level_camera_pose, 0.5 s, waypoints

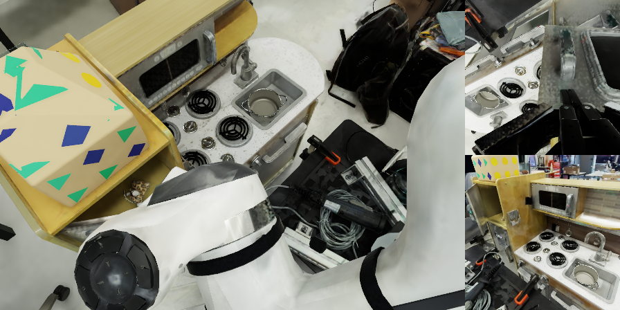R -94 566 154, -2 93 37, -97 7 -22, 0. Camera 976, 0 89 45, 100 0 0
R477642289498593537403507478000

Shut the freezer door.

R470644306478584550415509447000
